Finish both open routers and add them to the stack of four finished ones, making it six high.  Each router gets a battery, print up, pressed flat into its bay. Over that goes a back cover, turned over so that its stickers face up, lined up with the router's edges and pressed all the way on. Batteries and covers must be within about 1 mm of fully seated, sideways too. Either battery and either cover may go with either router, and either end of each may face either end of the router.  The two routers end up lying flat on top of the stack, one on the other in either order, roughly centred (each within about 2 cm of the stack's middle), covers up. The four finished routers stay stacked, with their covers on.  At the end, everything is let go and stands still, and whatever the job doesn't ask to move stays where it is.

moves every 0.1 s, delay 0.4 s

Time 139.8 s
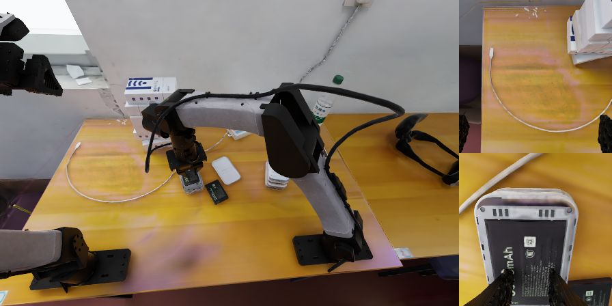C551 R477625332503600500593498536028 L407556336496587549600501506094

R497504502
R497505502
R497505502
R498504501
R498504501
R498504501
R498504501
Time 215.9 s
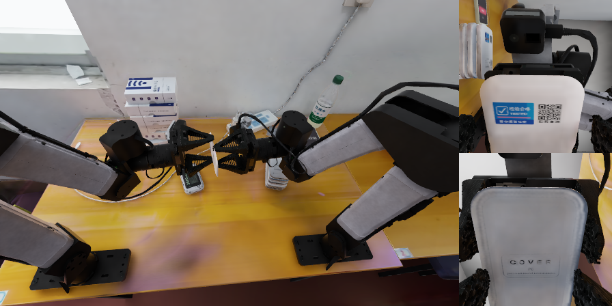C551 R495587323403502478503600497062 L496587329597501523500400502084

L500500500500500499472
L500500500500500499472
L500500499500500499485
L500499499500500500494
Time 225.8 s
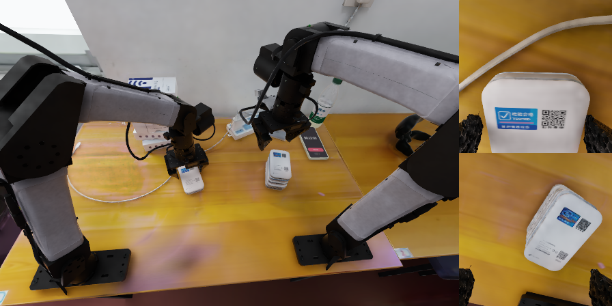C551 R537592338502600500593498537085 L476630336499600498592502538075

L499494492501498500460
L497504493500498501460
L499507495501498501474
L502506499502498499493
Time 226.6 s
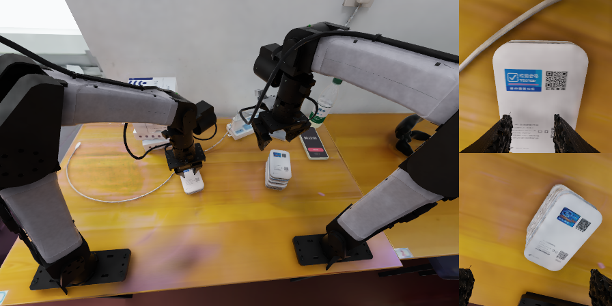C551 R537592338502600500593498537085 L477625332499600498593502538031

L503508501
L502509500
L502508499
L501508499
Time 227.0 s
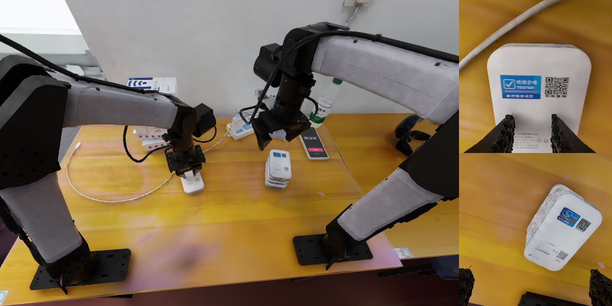C551 R537592338502600500593498537085 L477627332500600499593500538029

L501507499
L501507499
L501506499
L501506499
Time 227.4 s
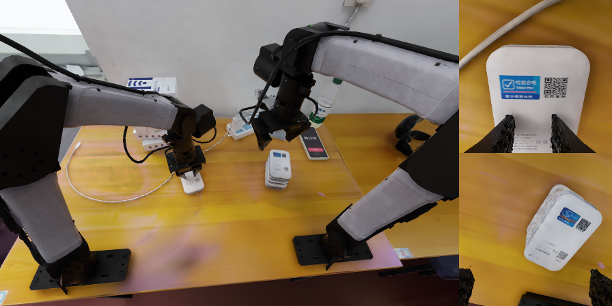C551 R537592338502600500593498537085 L477628333500600500593500538029

L501506499
L501506499
L501506499
L501506499
L501506499
L501506499
L501506499
L501491499
L501476499
L502473500
L502467500
L501464500
L487460497501499501505
L475456495501499500505
L475459495
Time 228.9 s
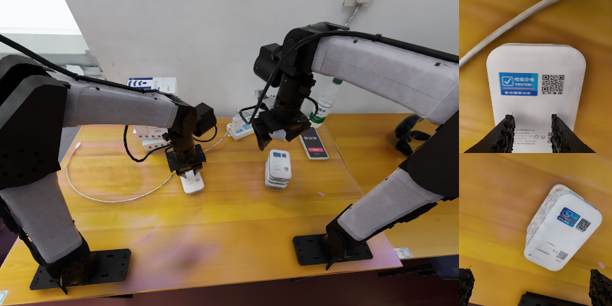C551 R537592338502600500593498537085 L478626333500600500592500538029

R487505499 L466462494502500500510
R475509498 L460468489500502501509
R466513498 L455471485499502501505
R459518499 L453470485500503501509
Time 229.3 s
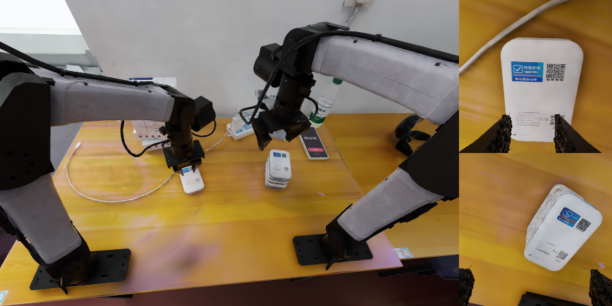C551 R537592338502600500593498537085 L476620333500600499592500539033

R456520502499504499500 L455470485500503501509
R452518503500504500500 L455471484500504501505
R464511506501504501500 L468476487500504501500
R464511505502505502500 L467477485500504501509
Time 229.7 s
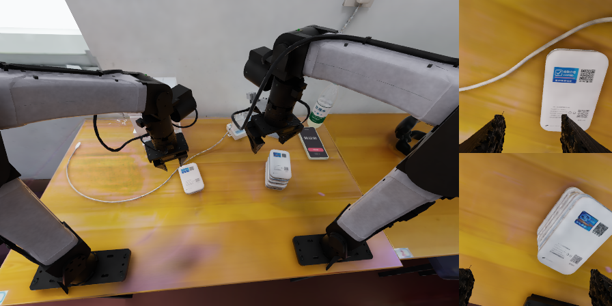C551 R531594336502600500592498540085 L465614332500600500591500541044

R462513503501505501500 L465477485500504501509
R452516502501504501500 L457474483500503501505
R462514502500503501500 L467477485500504501500
R464514502500504501500 L469477484499505501509
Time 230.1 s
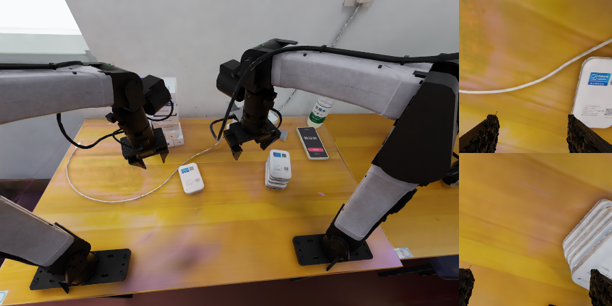C551 R520599335504600499591497540085 L454609331501600501591499542053

R462514502500504501500 L466478483499505501509
R453517501501504501500 L458475482499504501505
R463516499500503500500 L469477483500504500500
R465517499500504500500 L473478483500505500508
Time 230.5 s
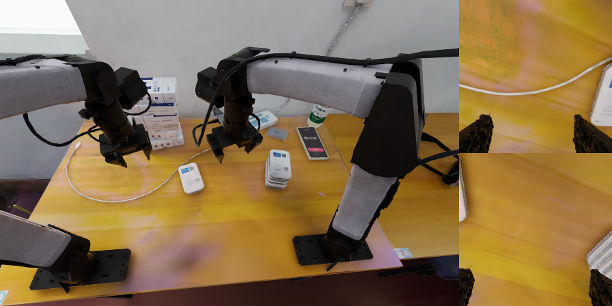C551 R509603334503600500592497540085 L444605329501600501591499542062

R463516500500504500500 L474478484500505500508
R454519499500503500500 L468476484500504500500
R465517497499503499500 L477477486501504500500
R467519496499503498500 L489479489502505500500
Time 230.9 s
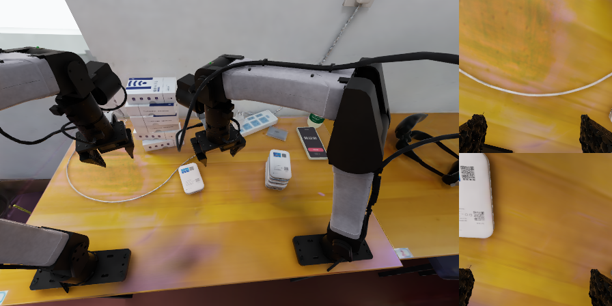C551 R498607334503600500592497540085 L433601327500600500591500542071

R468518497499504498500 L498480493503505500500
R465519497499503498500 L499481495504504500500
R473520493498503496500 L499481496504503500500
R489523492497503495500 L499481496504502500500
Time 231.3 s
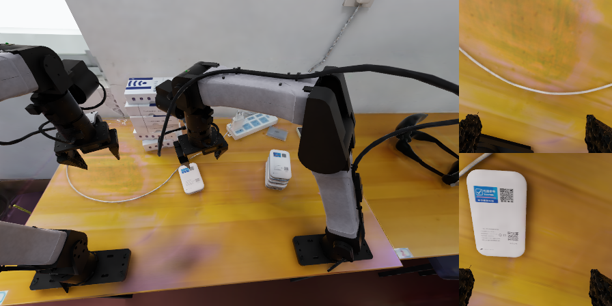C551 R487611334501600501592498540085 L425600325500600498591501542076

R500524494497503495500 L499484497503502500500
R505523495497503495500 L499491497
R505524496498503496500 L499498497
R502522497499502498500
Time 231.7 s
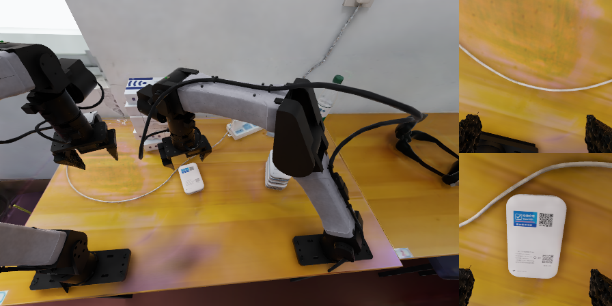C551 R475614334499600502592500540085 L424598324500600499592500540076

R500520498
R499516499
R498513499
R499512498
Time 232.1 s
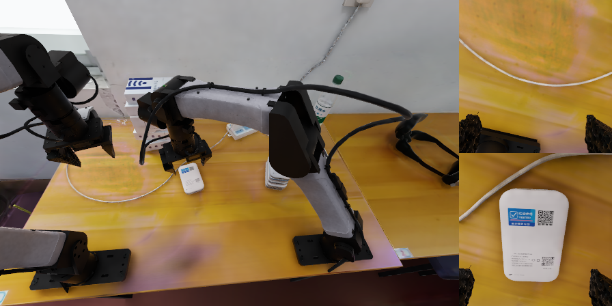C551 R477619333502600501592498539085 L424595323500600500593500538076

R498508499
R496503499
R496500500
R497499499
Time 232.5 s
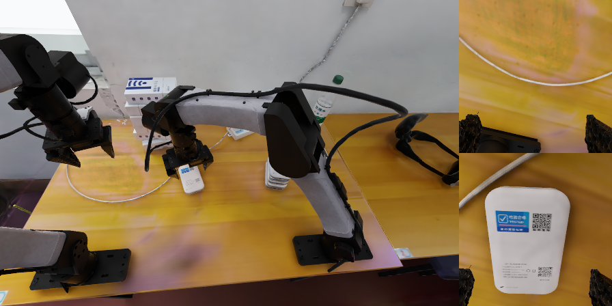C551 R478624332504600500592496539085 L424595323500600500592500538076

R498499498
R498499498
R498499498
R498498498
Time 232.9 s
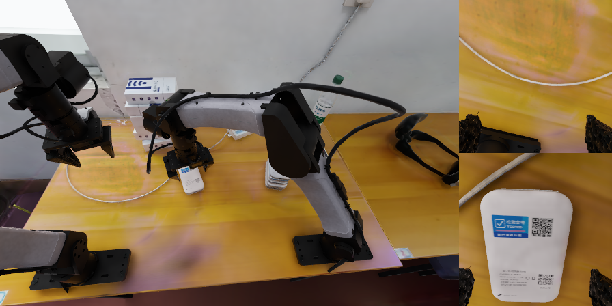C551 R478625333503600500592497539085 L424595323500600500592500538076

R499498499
hold
hold
hold
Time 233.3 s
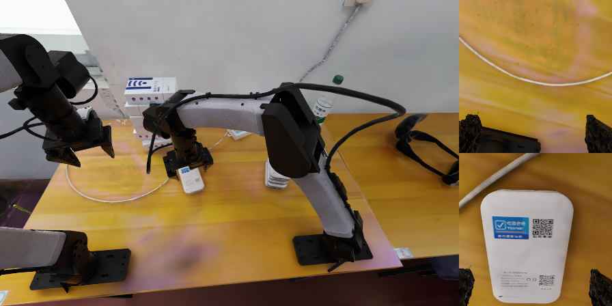C551 R478626333503600500593497538085 L424595323500600500592500538076

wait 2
R499504501
R498509501500501501500
R498512501
R499514501501501501500
R498513502
R498510502
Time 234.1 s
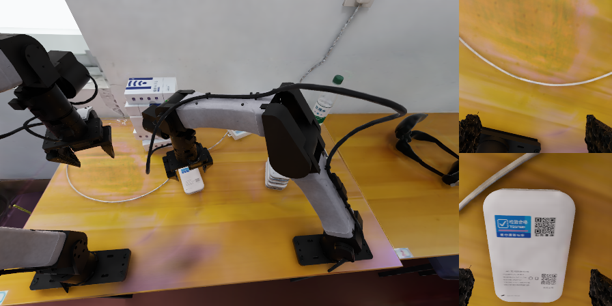C551 R477626332503600500593497537085 L424595323500600500592500538076

R497508502
R498509501
R499510501
R500510501
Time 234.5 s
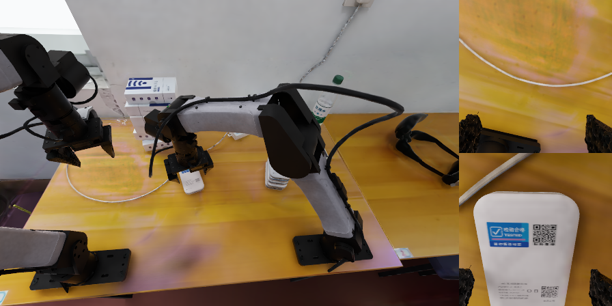C551 R478629332502600501593498537085 L424595323500600501592499538076

R500508500
R501508500
R501507500
R500507500
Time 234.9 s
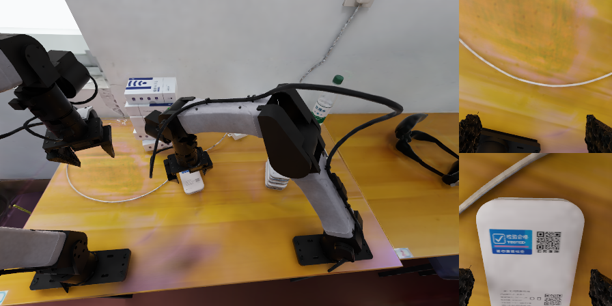C551 R477630333501600501593499536085 L424595323500600501592499538076

R501507500
R501507500
R501507499
R502506499
R502506499
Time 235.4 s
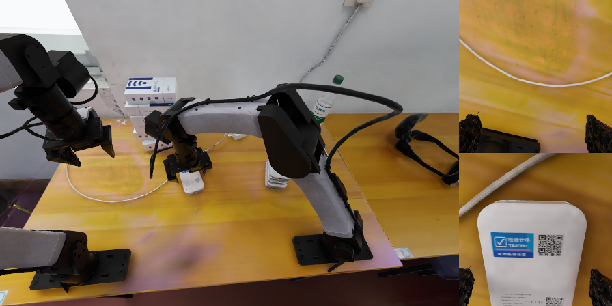C551 R477630333500600502593499536085 L424595323500600501592499538076

R502506499
R501505500
R501505500
R501504500
R501504500
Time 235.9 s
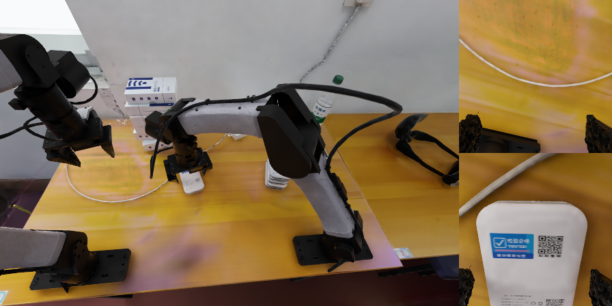C551 R477631333500600502593499536085 L424595323500600501592499538076

R500503500
hold
hold
hold
hold
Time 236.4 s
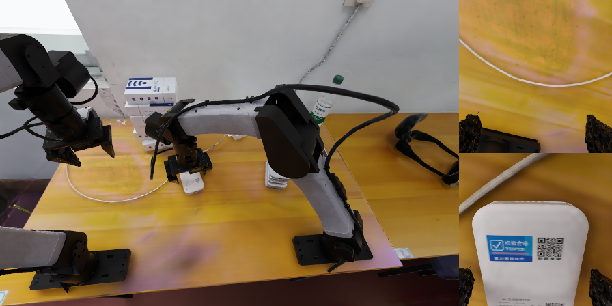C551 R477632333501600501593498536085 L424595323500600501592499538076

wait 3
R499498500
hold
R499498500500500501470
R499498500500500501470
R499498500500500501484
R500498501500500501493
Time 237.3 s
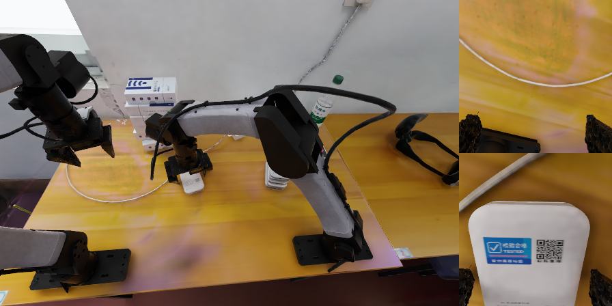C551 R477632333502600501593498536085 L424595323500600501592500538076

R500498500500500501493
R500498500500500501493
R500484501
R500470501
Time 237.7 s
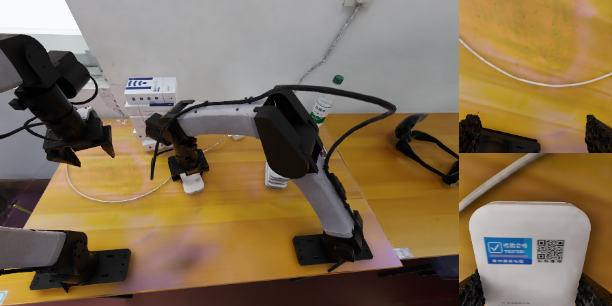C551 R477632333502600501593498536063 L424595323500600501592500538076

R500458501
R501451500
R519456499499504499490
R536461499499508497490
R549463499498511497490
R541468501499510498490
R540469504500511500490
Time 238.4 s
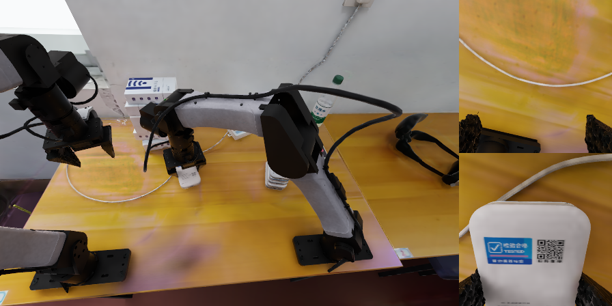C551 R474624334499600502593500536063 L424595323500600501592500538076

R541472503500511500490
R548472501499512499490
R536474503500510500490
R538475503500510500490
